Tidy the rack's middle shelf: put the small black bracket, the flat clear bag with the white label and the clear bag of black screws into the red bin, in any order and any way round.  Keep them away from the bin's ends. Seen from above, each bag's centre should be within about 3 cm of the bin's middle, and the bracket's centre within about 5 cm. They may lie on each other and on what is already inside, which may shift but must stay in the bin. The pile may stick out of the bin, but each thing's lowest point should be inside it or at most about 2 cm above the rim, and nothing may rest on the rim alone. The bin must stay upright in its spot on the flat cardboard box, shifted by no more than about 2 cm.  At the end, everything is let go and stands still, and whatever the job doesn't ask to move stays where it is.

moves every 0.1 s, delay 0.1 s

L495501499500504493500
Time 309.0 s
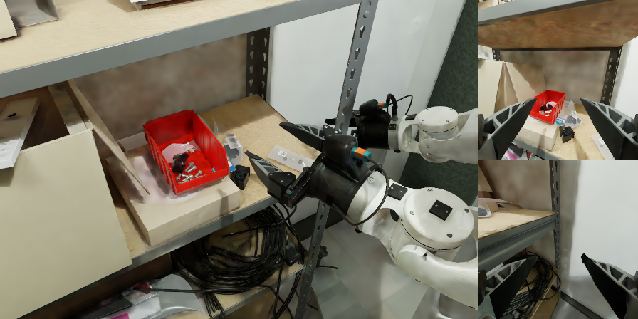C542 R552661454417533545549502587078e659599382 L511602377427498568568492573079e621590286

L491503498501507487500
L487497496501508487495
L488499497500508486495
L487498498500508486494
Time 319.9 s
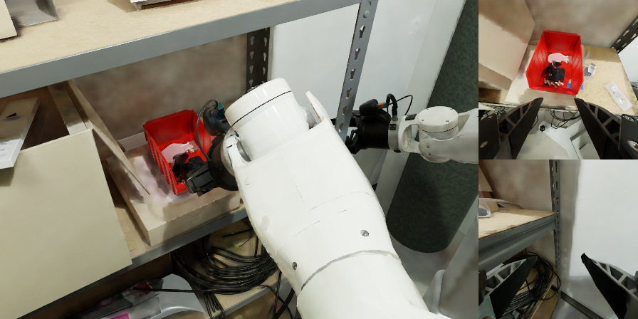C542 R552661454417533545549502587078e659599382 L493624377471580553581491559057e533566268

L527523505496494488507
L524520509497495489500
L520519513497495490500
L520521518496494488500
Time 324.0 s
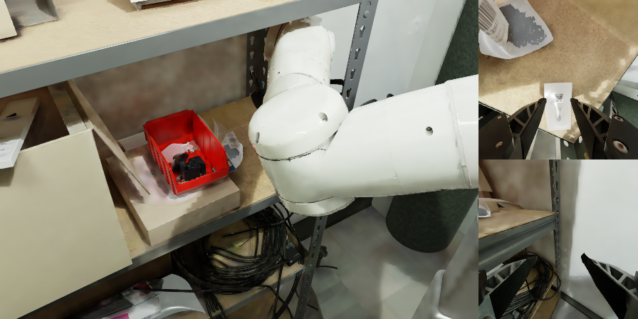C542 R552661454417533545549502587078e659599382 L526647416500600507548494588041e520570335

L501500500500501500460
L501500500500500500460
L498494494505501501490
L495488488510502502490
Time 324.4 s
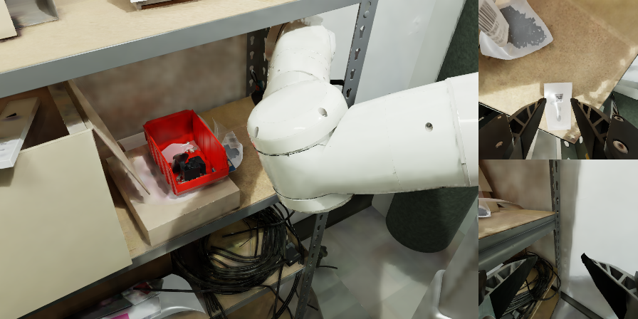C542 R552661454417533545549502587078e659599382 L526647416499600508549494587041e519569334

L496489487510502502490
L500494492507502501490e492492477
L501497494506502500490e494491483
L497497493505502501490
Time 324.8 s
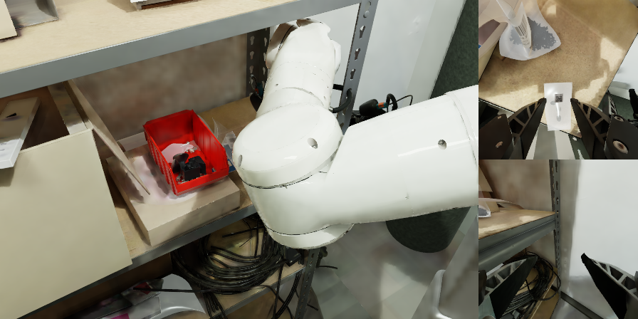C542 R552661454417533545549502587078e659599382 L525644412497598520550484585041e516568323

L498497493505502501490
L499497494505502501490
L500498495504501501490
L501499497
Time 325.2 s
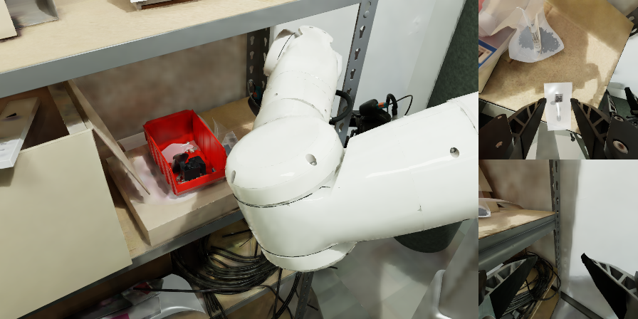C542 R552661454417533545549502587078e659599382 L523642410496596527553479583041e514566316

L502500499
hold
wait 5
L494493489504502504507
L487486478507504509500
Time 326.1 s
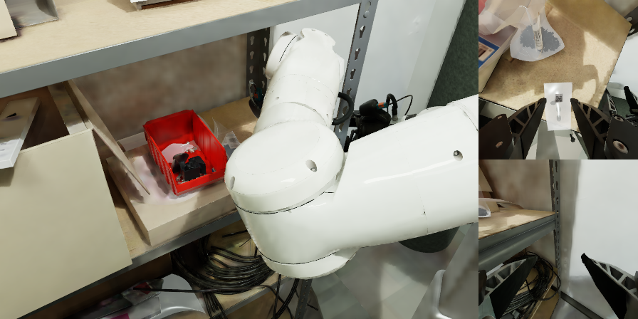C542 R552661454417533545549502587078e659599382 L523642409495596529554478582041e514566314

L491490482505502507500
L495489490506503507500
L493485491509505511500
L491484487510506513500
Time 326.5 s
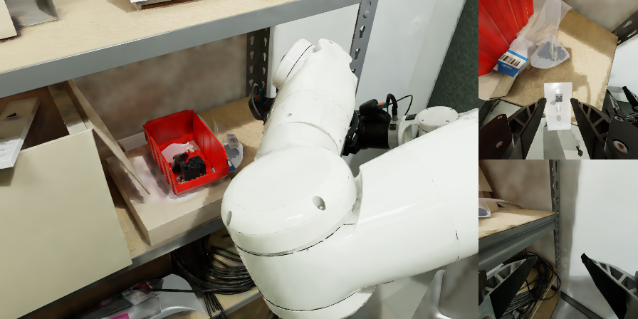C542 R552661454417533545549502587078e659599382 L518637403484591539560478577041e514563302

L494485488510507512500
L492485487510506512500
L491485486510506512500
L489484484509507512500
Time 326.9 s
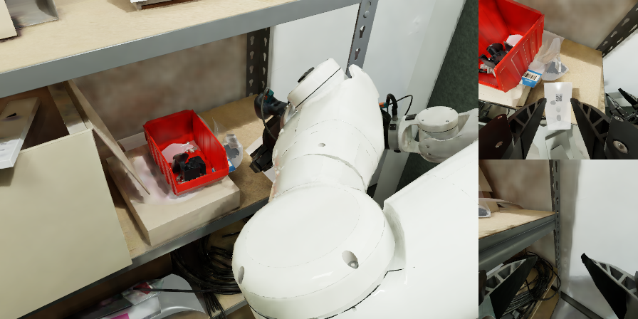C542 R552661454417533545549502587078e659599382 L513630398472579554571479567041e517560288

L487483482509507512500e517491463
L483481481509507512500e520489461
L481480480509506512500
L474478479510506512500
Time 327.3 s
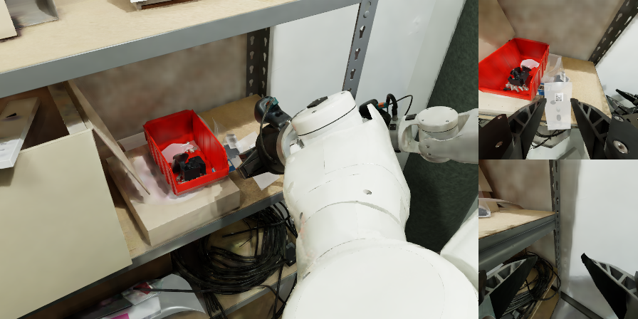C542 R552661454417533545549502587078e659599382 L507622392465564568581484556041e524555273

L470478478511507511500
L465483485505504507500
L463487494500502504500
L466483502500502504500
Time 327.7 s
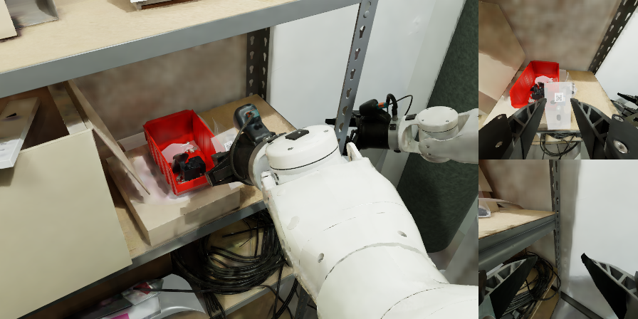C542 R552661454417533545549502587078e659599382 L496614385465552578587489547041e530549264

L467488509493500502500
L468493518487500499500
L476490519491500500500
L477500518492499500500
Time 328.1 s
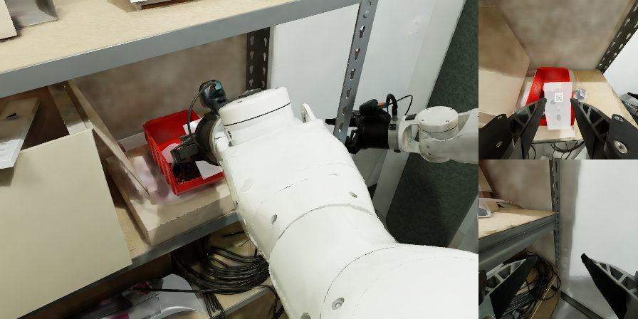C542 R552661454417533545549502587078e659599382 L485611389466561572588494547041e525549270

L481513519489499498500
L481512520490499499500e483514533
L485512514495499500500e491514522
L491514509498499499500
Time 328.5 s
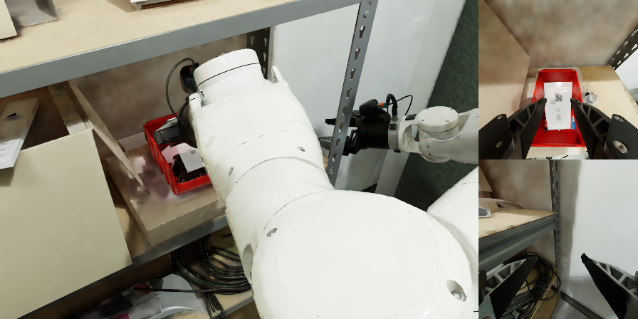C542 R552661454417533545549502587078e659599382 L478615396467571563588499548041e518552280

L494515505
L496512505
L497511503498500500500
L498509503
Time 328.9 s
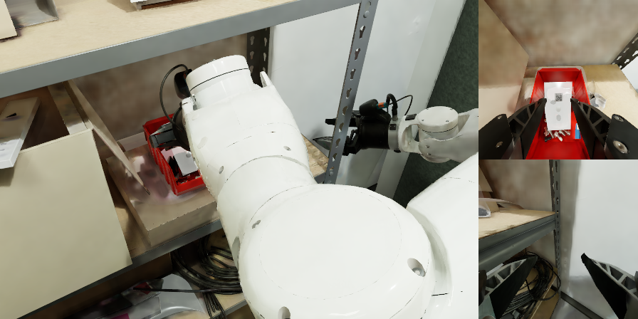C542 R552661454417533545549502587078e659599382 L476620399467572561588499548041e517555284

L498509503
L498509502
L498509502
L498508501498500499500
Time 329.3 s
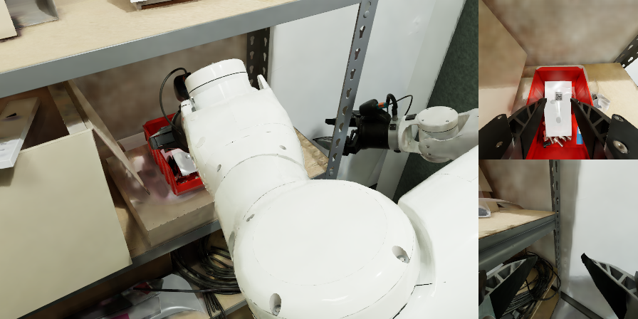C542 R552661454417533545549502587078e659599382 L475622400467572561588500548041e516556286

L499506500
L499503500
hold
hold
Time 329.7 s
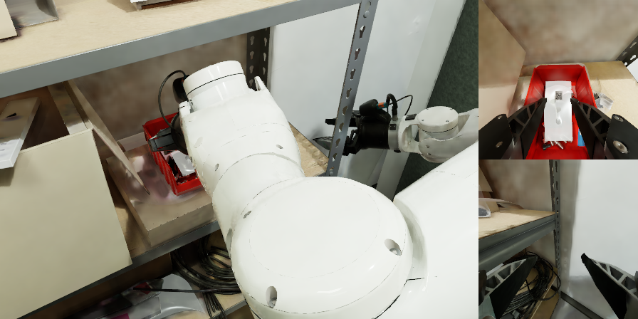C542 R552661454417533545549502587078e659599382 L475624400467573560588500548041e516557288

hold
L500501500500500500514
L500500500500500500512
L500499500500500500507
hold
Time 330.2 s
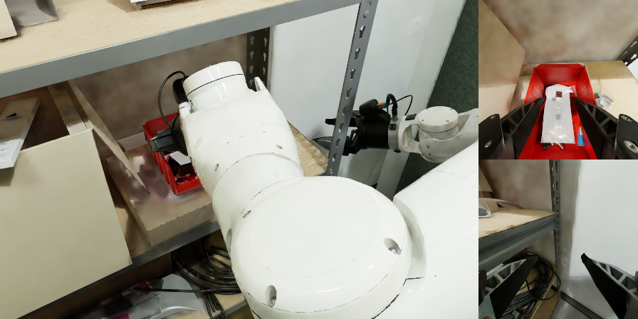C542 R552661454417533545549502587078e659599382 L475624400468573560588500548052e516557288

hold
hold
L503489495
L506479490501499501500
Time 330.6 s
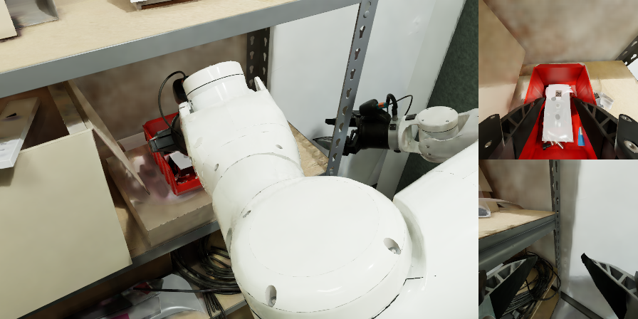C542 R552661454417533545549502587078e659599382 L475624400468574560588500548052e516557287

L508470495504496504500
L511469503507494507500
L519482517509494508495
L523498526508493508495
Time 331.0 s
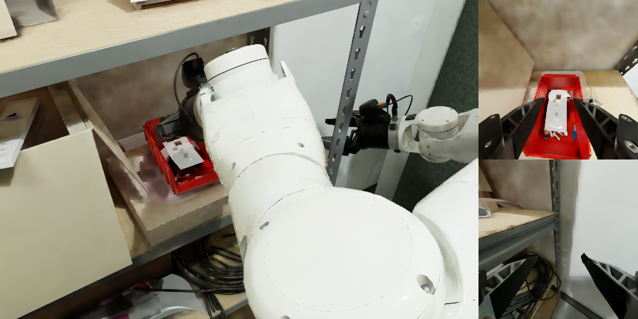C542 R552661454417533545549502587078e659599382 L477613399458566562584503554052e518556283

L523505524506495505500
L526506521505496504492e502524518
L525505519505495505492e503527520
L531506522505496503495
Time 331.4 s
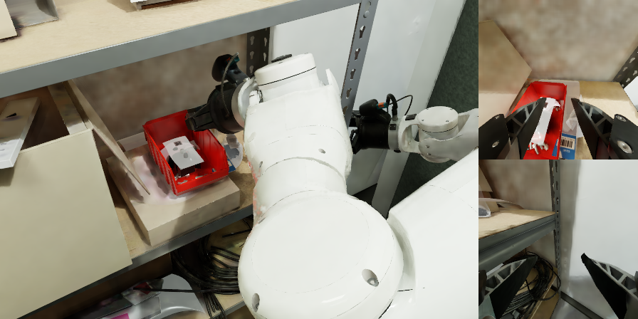C542 R552661454417533545549502587078e659599382 L485613408446556563578506562043e517563290

L519504513503497502500
L517506508502498501500
L514507505502498502500
L517509506502498502500
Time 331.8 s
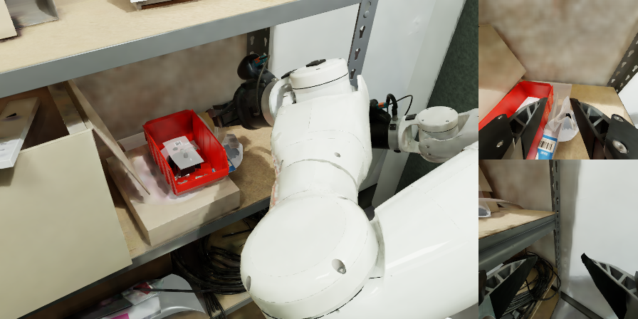C542 R552661454417533545549502587078e659599382 L492614413441550563575506566041e518570296

L513507505502498501500
L511506504502499500500
L507505502501499501500
L508506502501499501500
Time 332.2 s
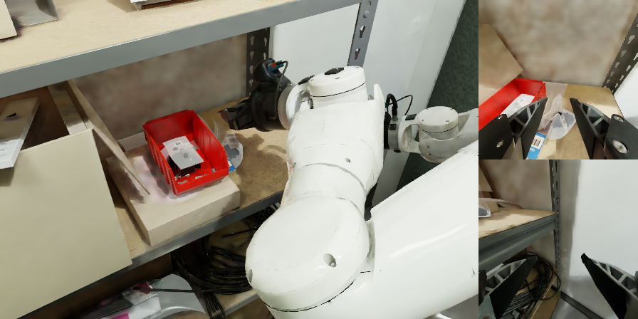C542 R552661454417533545549502587078e659599382 L497616415438547563573505568041e519573299

L508505503501499501500
L507505502501498501500
L506504502
L504504500
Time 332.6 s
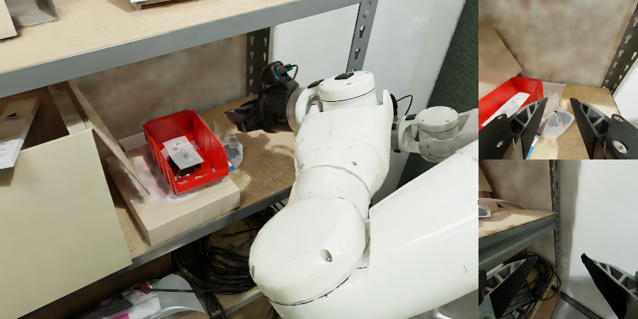C542 R552661454417533545549502587078e659599382 L500617417436545563572505570041e520576301

L501502499
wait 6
L508510496503498502500
L517519492506495503500
L515532490506495502500
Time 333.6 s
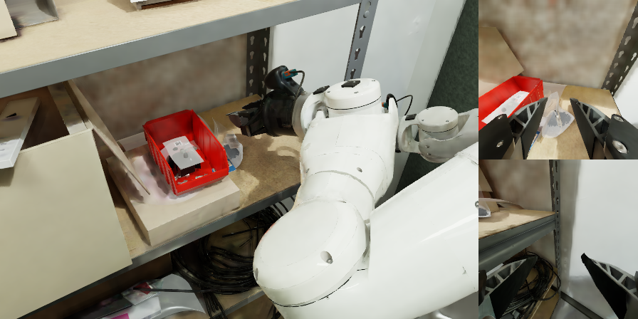C542 R552661454417533545549502587078e659599382 L501619415433541562569504572041e522578301

L504533491506496502500
L490529498503497501500
L485522508501498500500
L482512513
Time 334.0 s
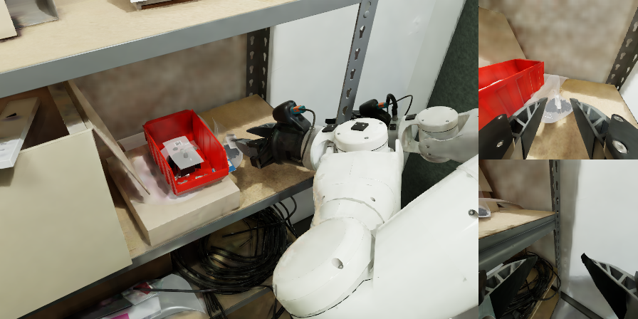C542 R552661454417533545549502587078e659599382 L502631413429535561565500576041e526584302

L483509513e504507509
L489503508501500500460e504505504
L496501502501500500460
L500500501500500500475
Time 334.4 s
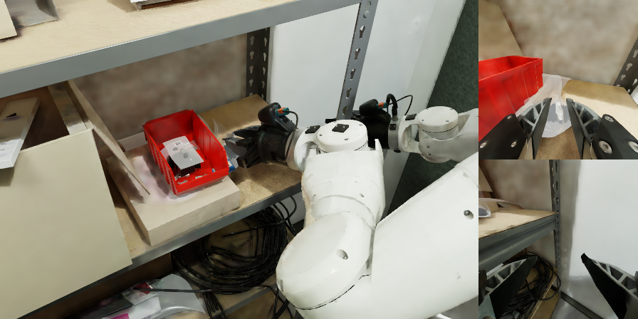C542 R552661454417533545549502587078e659599382 L496634417428534561565500576018e527586305

L500500501500500500491
L500499501500500500492
L500499500500500500493
L500499500500500500493
L506498503
L512497506
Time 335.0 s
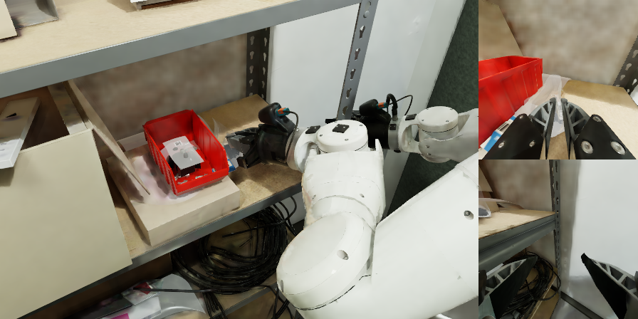C542 R552661454417533545549502587078e659599382 L496634417428534561565500576008e527586305

L517493508
L518490506
L514483505
L509479504
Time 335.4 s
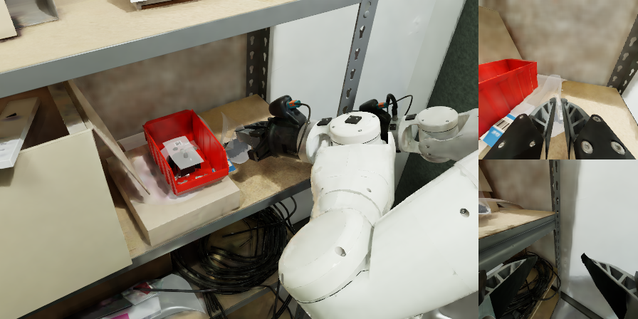C542 R552661454417533545549502587078e659599382 L502631419428535560564500577008e528587307

L503485503
L500493502
hold
hold
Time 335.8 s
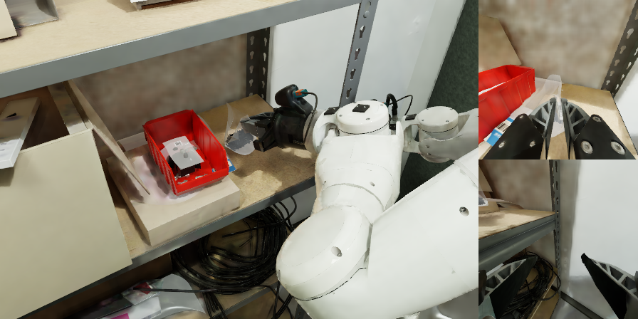C542 R552661454417533545549502587078e659599382 L504627420429534561565500576008e527586308

L507481499
L514462498501500499494
L516452494503499499494
L513455487503497500494e504503490
L497467483502496500494e506504485
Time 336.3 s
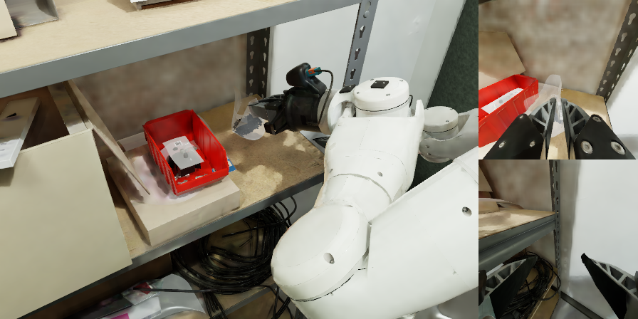C542 R552661454417533545549502587078e659599382 L508613417427534559563499578008e526585306

L483477481501495500494
L477483481500495502494
L477485483501496502494
L473487482501495501494e504499484
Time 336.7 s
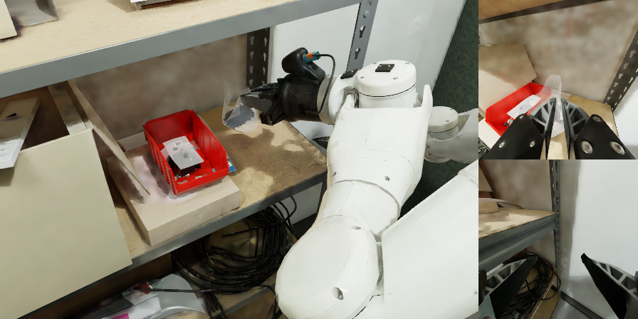C542 R552661454417533545549502587078e659599382 L502605410423533555558499581008e527584301

L474488484501495501494e506502486
L474492482500494500494
L474494482500494500494
L476494484500495501494
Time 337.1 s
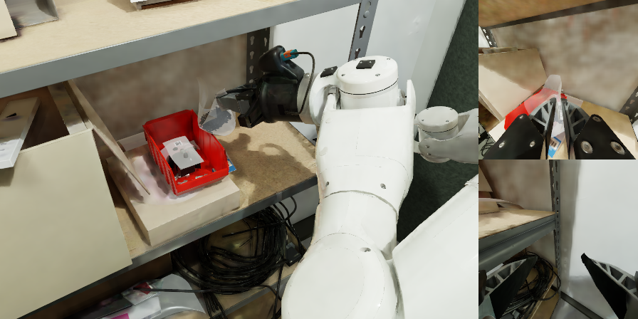C542 R552661454417533545549502587078e659599382 L491601403419533549552499586008e528583295

L484496490500497501494e505502493
L488502492500497500494e507506494
L491508492
L491507493500498500494
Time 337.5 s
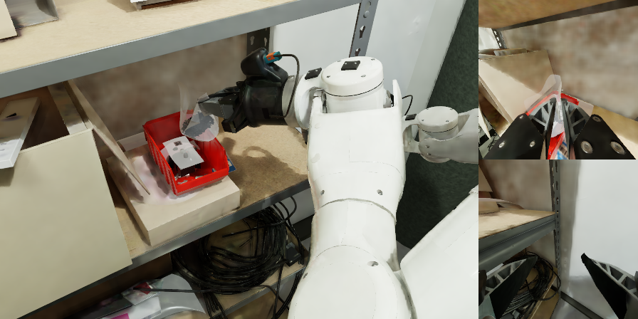C542 R552661454417533545549502587078e659599382 L485601399417532545547500588008e529583292

L492506494
L494505496
L494505495500499500494
L494504495e507506498
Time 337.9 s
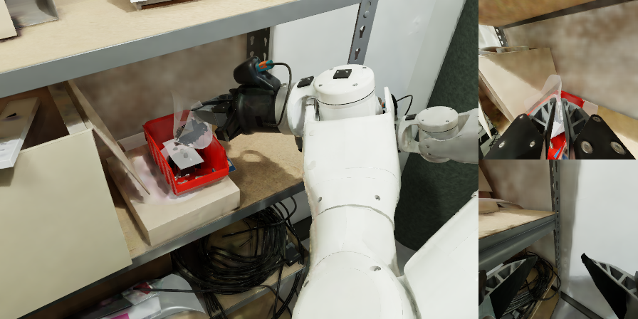C542 R552661454417533545549502587078e659599382 L482603397416532544546500589008e529583291

L495504496500498500494e507507498
L496505496
L498502498
hold
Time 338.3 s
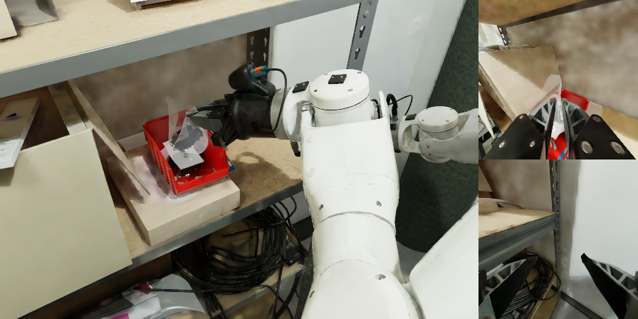C542 R552661454417533545549502587078e659599382 L481604395415532542544500590008e531585290

hold
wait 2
L499503500
L500506500
L500507500
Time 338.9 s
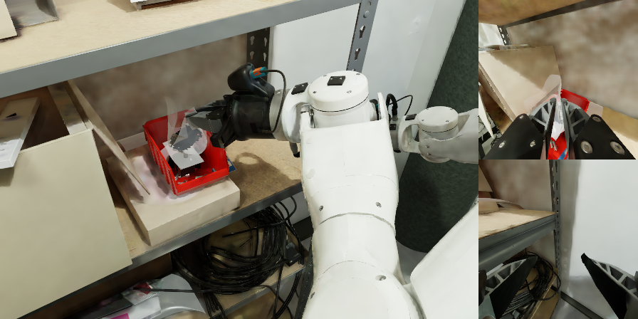C542 R552661454417533545549502587078e659599382 L480605395415532542544500590008e531585290

L501508501
L501508501
L501507501
L501507501
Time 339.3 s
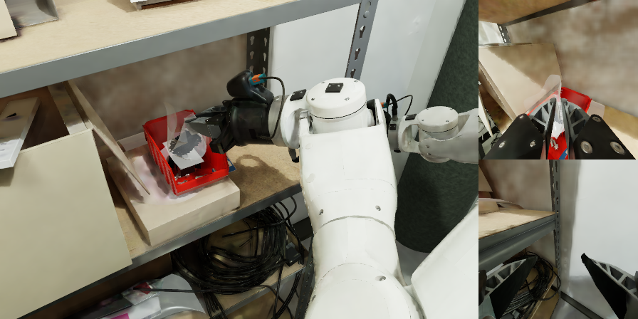C542 R552661454417533545549502587078e659599382 L480607395415532542544500590008e532585290

L501508501e507507500
L502508501e507507500
L501507500
L500506500
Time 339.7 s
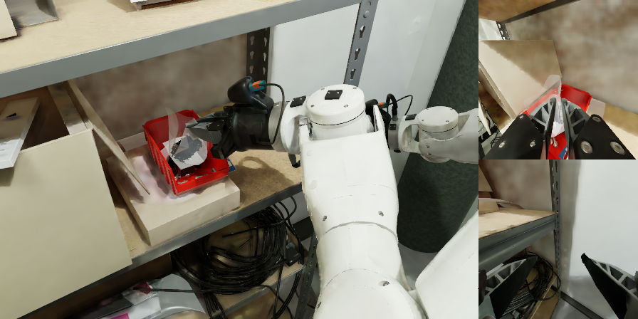C542 R552661454417533545549502587078e659599382 L480610395415532542544500590008e533587290

L501506501
L501508501
L502508501
L501507500
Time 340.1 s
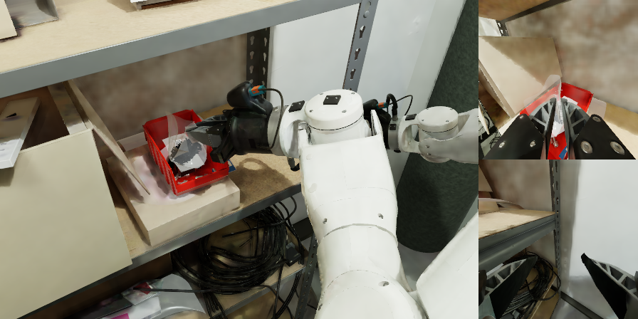C542 R552661454417533545549502587078e659599382 L480612395415532542544500590008e534587290

L502508501
L502510501
L500500500500500500494
L500500500
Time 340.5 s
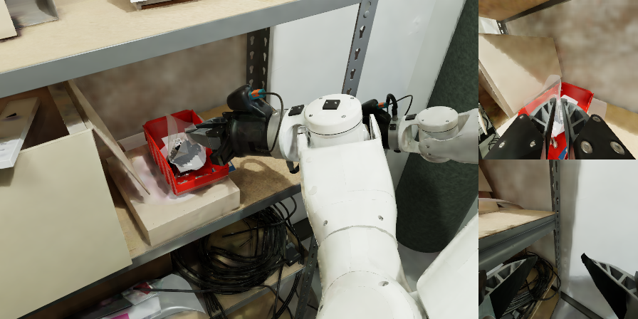C542 R552661454417533545549502587078e659599382 L479613395415531542544499590008e534588290

hold
hold
hold
L500501500500500500524
L500501500500500500524
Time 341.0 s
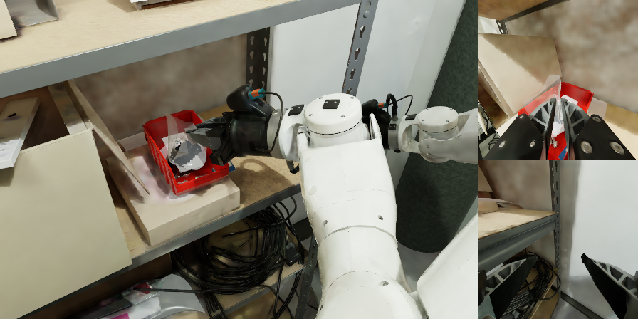C542 R552661454417533545549502587078e659599382 L480613395415531542544499590010e534588290

L500501500500500500518
hold
hold
hold
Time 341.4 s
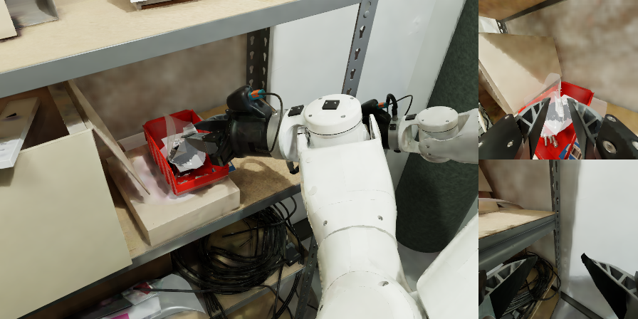C542 R552661454417533545549502587078e659599382 L479613395415531542544499590030e534588289

hold
L510497496
L519495491
L528494488
L528494487
L525495490
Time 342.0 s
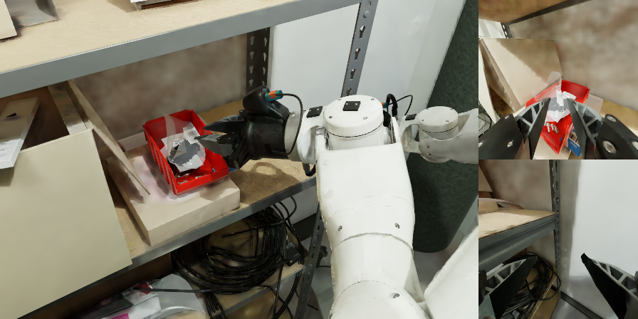C542 R552661454417533545549502587078e659599382 L487611391414531541543499590030e536588287

L514498495e512507493
L512498495e514508494
L512497494
L512496494
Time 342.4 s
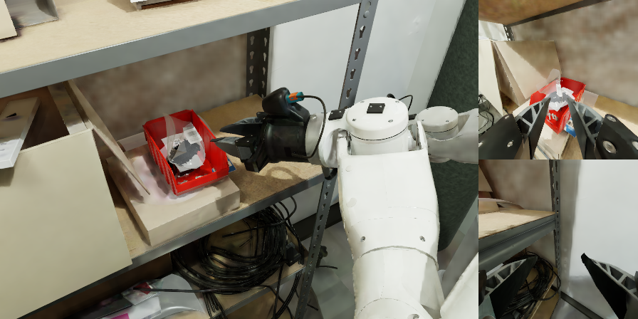C542 R552661454417533545549502587078e659599382 L493610389415531542544499590030e540589284

L510497495
L509499496e511505496
L508499497e513506496
L507499497
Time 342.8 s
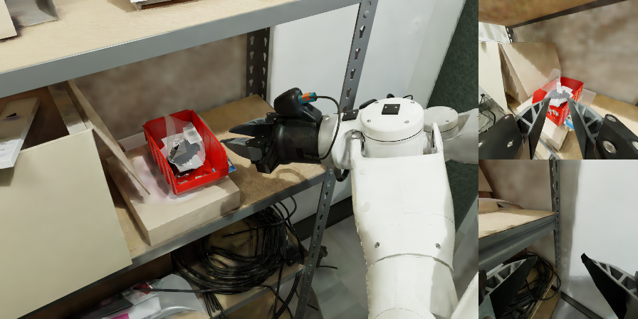C542 R552661454417533545549502587078e659599382 L497609387414531542544500590030e542590282

L507497497
L506498497
L504499498e508504497
L502500499e508504498
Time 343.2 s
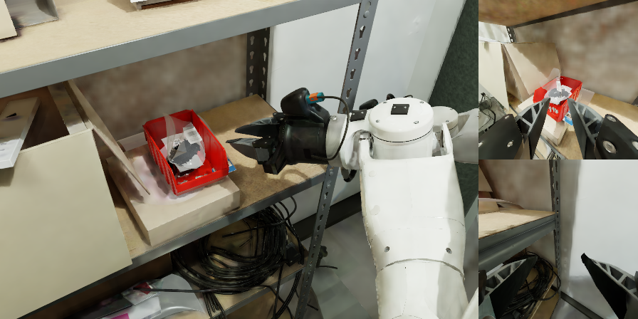C542 R552661454417533545549502587078e659599382 L499608386415531542544499590030e545591281

hold
hold
hold
hold
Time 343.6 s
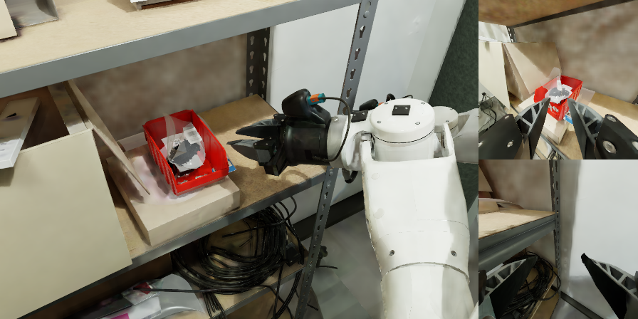C542 R552661454417533545549502587078e659599382 L499608385415531542544500590030e546592281

hold
hold
hold
hold
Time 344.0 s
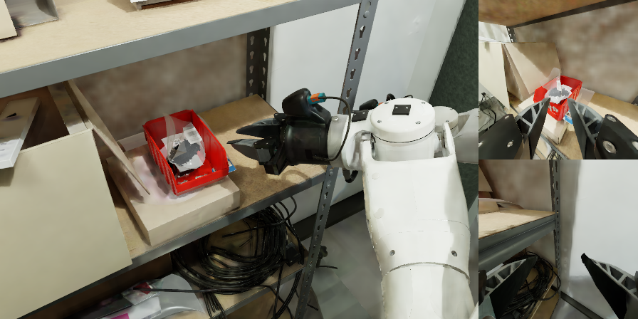C542 R552661454417533545549502587078e659599382 L499608385415531542544499590030e546592281

hold
hold
hold
hold
